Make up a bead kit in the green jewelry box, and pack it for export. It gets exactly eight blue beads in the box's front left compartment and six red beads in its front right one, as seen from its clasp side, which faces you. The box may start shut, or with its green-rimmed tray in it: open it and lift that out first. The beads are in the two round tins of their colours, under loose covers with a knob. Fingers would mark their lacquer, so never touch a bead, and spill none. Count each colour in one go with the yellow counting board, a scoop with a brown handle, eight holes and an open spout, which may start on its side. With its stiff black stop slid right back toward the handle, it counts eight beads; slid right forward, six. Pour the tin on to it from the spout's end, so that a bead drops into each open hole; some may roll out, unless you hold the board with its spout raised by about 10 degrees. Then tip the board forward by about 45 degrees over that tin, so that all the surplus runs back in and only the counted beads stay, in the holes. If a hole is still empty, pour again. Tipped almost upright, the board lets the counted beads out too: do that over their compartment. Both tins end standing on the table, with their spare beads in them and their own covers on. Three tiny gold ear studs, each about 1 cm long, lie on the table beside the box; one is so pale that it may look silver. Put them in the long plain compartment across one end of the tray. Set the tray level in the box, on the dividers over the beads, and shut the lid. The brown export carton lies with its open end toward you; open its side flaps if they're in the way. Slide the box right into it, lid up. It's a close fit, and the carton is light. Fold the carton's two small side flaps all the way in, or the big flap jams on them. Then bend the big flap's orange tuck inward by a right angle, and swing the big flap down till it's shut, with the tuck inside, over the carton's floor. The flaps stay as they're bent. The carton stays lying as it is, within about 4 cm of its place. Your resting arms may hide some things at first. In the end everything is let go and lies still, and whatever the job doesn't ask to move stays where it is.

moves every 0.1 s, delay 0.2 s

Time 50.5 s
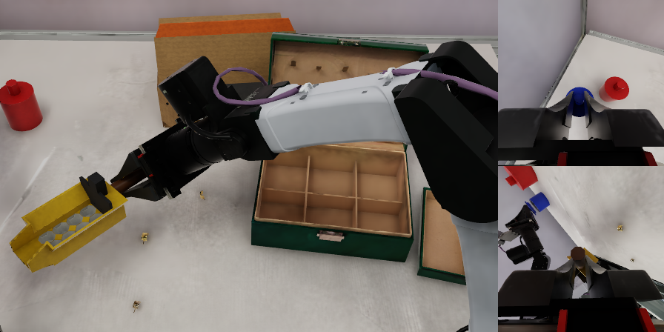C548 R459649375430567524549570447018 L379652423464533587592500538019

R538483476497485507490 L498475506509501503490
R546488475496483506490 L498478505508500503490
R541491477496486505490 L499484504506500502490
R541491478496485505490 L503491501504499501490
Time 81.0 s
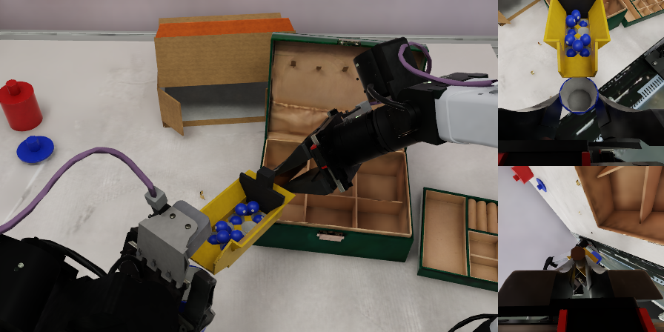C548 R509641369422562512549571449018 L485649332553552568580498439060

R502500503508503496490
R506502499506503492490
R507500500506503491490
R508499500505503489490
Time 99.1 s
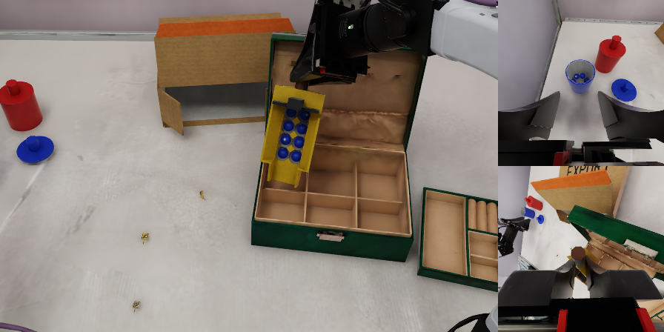C548 R519626407445560558583543535018 L382665407493528596600499508067

R503502499511503496490 L534511478489489496484
R503504498509503496490 L534514478488489496488
R502502496508502496490 L533511491489490497495
R502499497509503496490 L528508505490490498495
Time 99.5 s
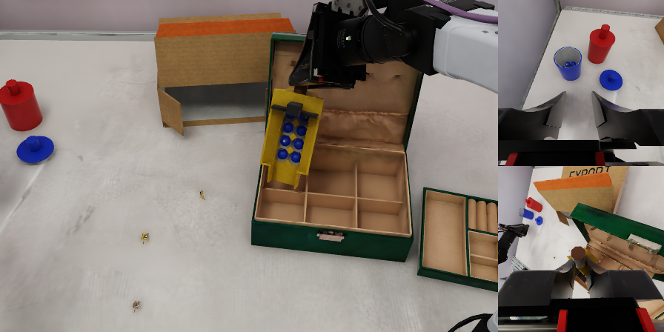C548 R518627405446557562584539538018 L394666402488535593599498513051

R503498497509503496490 L527509512490491498500
R503499495509503496490 L527503521492494499500
R503498495509503496490 L522499527494495499500
R503499498508503496490 L514502519495496499500
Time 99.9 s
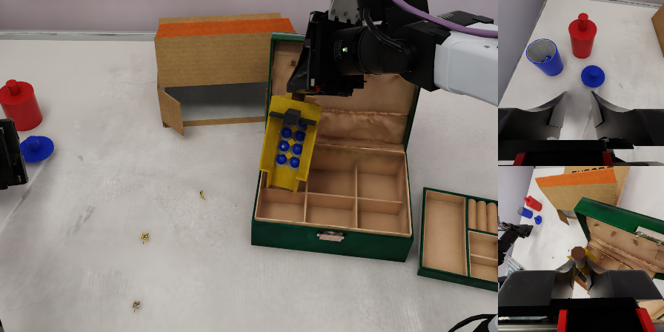C548 R517627403446555564584536540018 L405666406486541590599498516046

R503499497508503496490 L509500511498499500500
R503499497509503496490 L505496503501503501500
R503499495509503496490 L503495502501503501500
R503498495509503496490 L502495502502503501500
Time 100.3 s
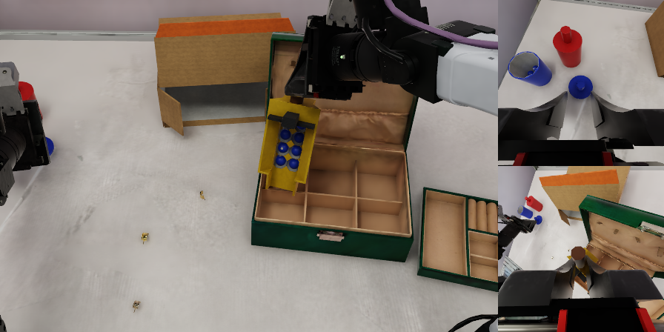C548 R517626401447552567585533541018 L409665411486542590599499516046

R503496497510503496490 L501495501
R504496498510504496490 L501495501
R504497497510504496490 L501496501
R504497497510504496490 L501496500
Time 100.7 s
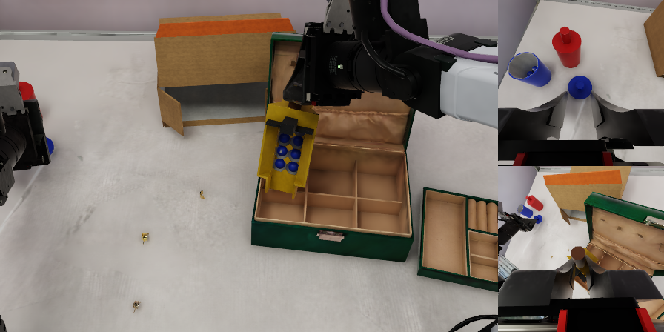C548 R516626399447550569585530543018 L410665412486542590599498516046

R504497497510504496490 L500497500
R504497498510504496490 L500497500
R504497498510504496490 L500497500
R504497498510504496490 L500498500
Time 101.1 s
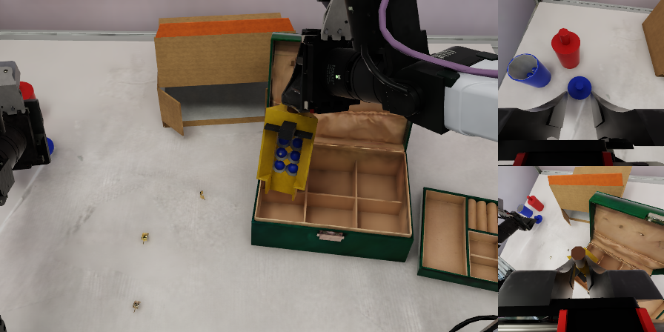C548 R515625396448547572585526545018 L410665412487541590599499515046

R505497498510505496490 L500498500
R505497498510505496490 L500498499
R505497499510505496490 L500498499
R505497499510505496490
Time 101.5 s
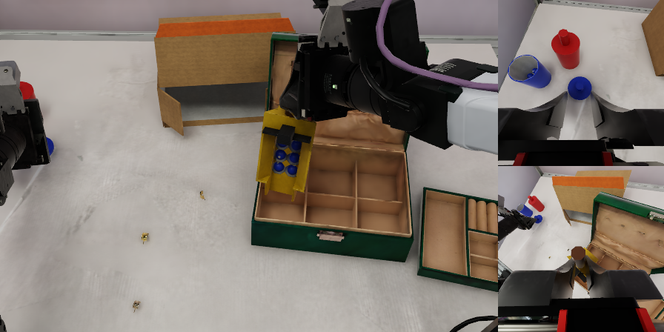C548 R514624393449543574586522547018 L410664412488541590599499514046

R505498498509505496490
R505499498509505497490 L500502499
R505502498506504497490 L500503499
R505505499504504498490 L500503499
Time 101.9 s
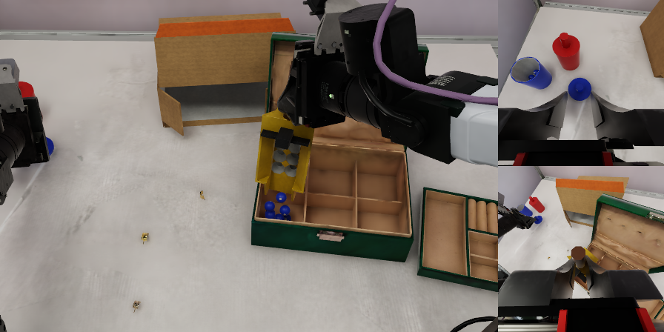C548 R513623391449540576586518548018 L410663412488540591599499514046

R505507499501503498490 L500503499
R504509499500502498490 L500503499
R504507499500502498490 L500502499
R504507499500502498490 L500502499
